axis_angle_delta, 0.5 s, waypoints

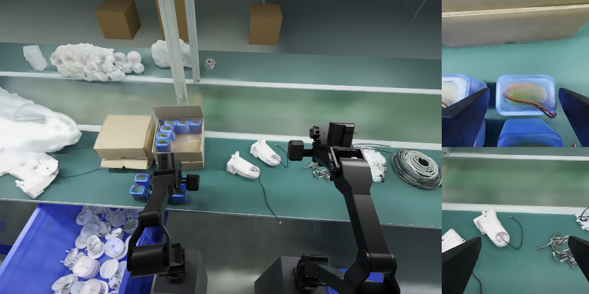R 352 -212 302, 79 2 -61, 4 -100 1, 86. L 314 261 70, 53 0 -85, 1 -100 1, 69. Camera -123 65 876, 61 3 -79, 6 -100 1

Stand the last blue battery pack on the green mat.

right position: 0.0 0.0 0.0
left position: 0.2 0.0 8.0; rotation: -0.82 0.54 -0.20 0.2; gripper: 6.9
